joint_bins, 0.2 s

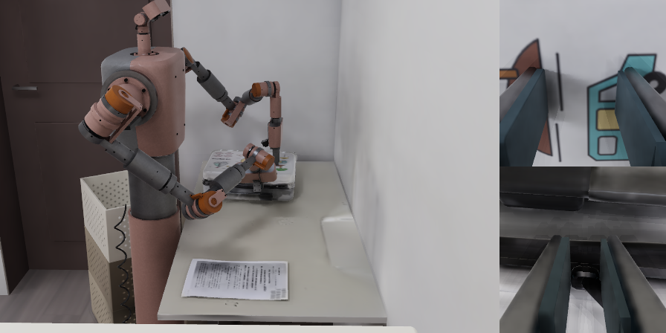R joints 137 -105 -145 -66 51 64 143, 347 224 72, 6 71 -70, -100 0 -9, 12. L joints -122 -55 139 -124 -49 111 118, 399 362 124, 2 0 -100, 2 100 0, 30. Camera 518 -1776 879, -10 93 -34, 99 10 0

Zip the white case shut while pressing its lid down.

135 129 126 135 136 124 125 0 128 128 128 128 128 127 128 98
